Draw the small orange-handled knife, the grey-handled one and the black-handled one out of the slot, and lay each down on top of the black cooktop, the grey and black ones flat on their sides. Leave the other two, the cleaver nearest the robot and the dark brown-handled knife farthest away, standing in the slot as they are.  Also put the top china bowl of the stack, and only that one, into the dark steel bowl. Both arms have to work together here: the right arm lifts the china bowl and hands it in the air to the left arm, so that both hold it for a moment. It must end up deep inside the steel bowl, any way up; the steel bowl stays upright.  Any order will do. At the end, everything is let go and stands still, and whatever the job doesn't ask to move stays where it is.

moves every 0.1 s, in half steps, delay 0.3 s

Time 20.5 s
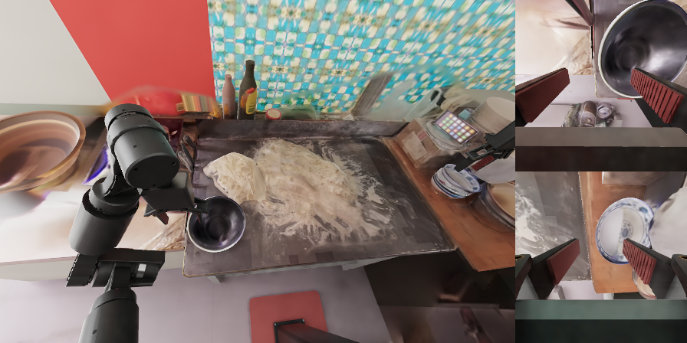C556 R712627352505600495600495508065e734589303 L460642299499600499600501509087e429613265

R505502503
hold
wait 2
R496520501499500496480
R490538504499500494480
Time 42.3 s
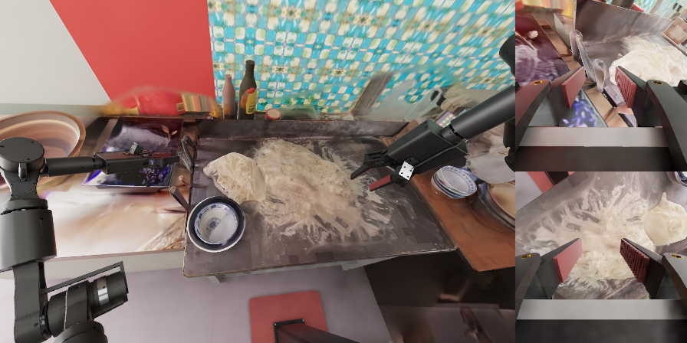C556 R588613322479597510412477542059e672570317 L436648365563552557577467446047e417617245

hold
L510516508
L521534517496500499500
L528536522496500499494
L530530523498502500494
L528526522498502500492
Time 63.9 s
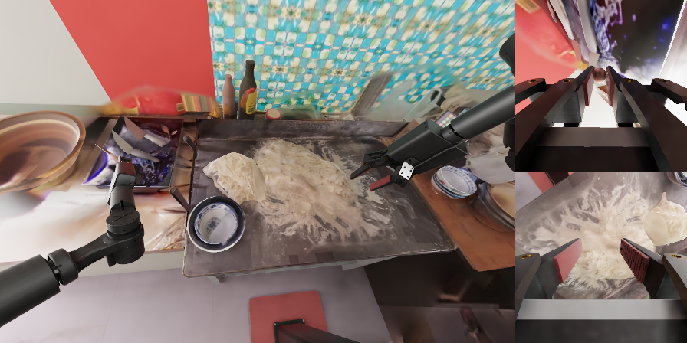C556 R588613322479597510412477542059e672570317 L390648352450545574460564434017e396578223

L500512500
hold
hold
hold
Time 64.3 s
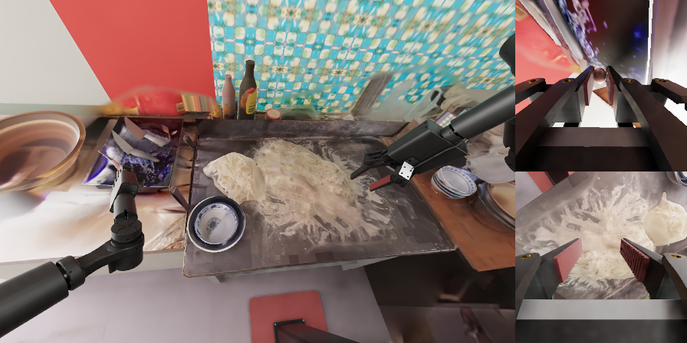C556 R588613322479597510412477542059e672570317 L390654352450545574459563434017e397581222

L500498500500500500508
hold
L503496504500500500514
L503494506500500500510
L507492505500500500517
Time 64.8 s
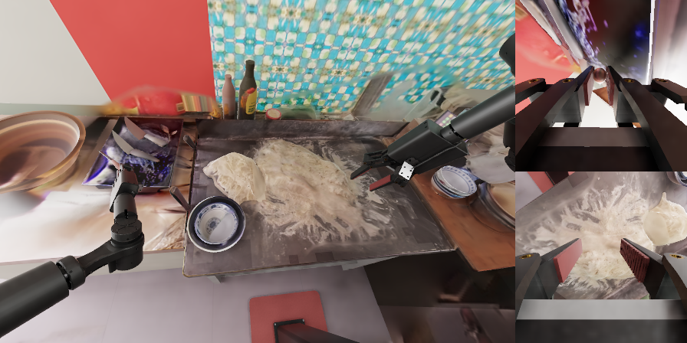C556 R588613322479597510412477542059e672570317 L390654352450545574459563434017e397581222

L506490501500500500510
L511474492498500498511
L513458482494500499505
L500432490473500499524
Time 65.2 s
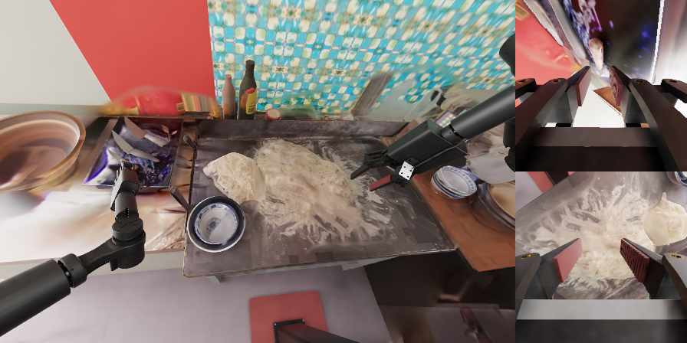C556 R588613322479597510412477542059e672570317 L392653353450545574459563434034e397579223

L488414502455500498522
L490418510464498494526
L492432514477498496514
L495462509489500498508
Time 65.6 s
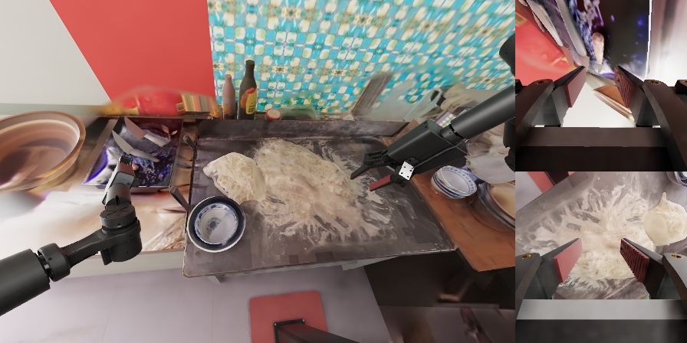C556 R588613322479597510412477542059e672570317 L391642350450560563459548422057e396567226

L501484508
hold
hold
hold
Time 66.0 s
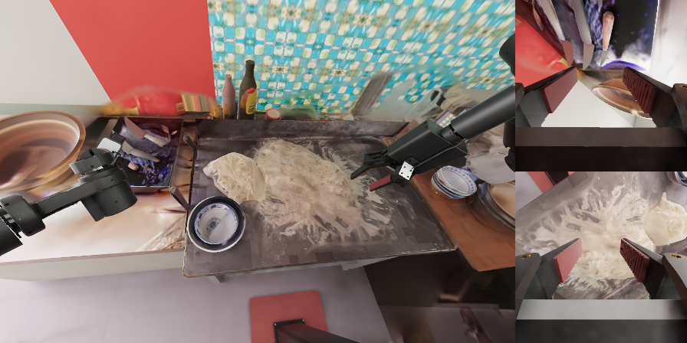C556 R588613322479597510412477542059e672570317 L390633352452567557460541418069e397556232

hold
hold
hold
hold
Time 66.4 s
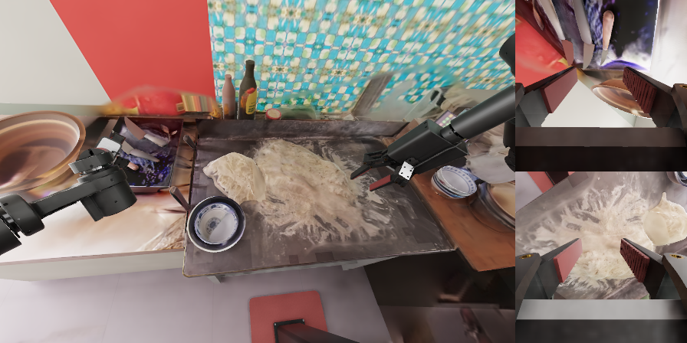C556 R588613322479597510412477542059e672570317 L390633352452567557460541418069e397555232

hold
hold
hold
hold
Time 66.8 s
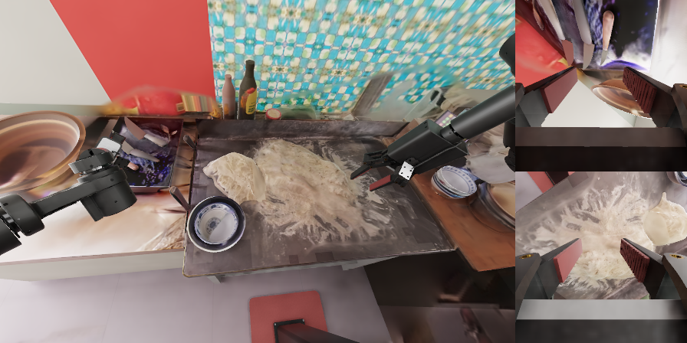C556 R588613322479597510412477542059e672570317 L390633352452567557460541418069e397555232

hold
hold
hold
hold
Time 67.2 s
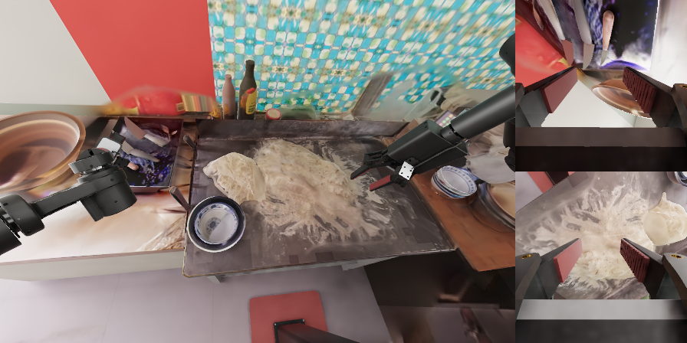C556 R588613322479597510412477542059e672570317 L390633352452567557460541418069e397555232

done
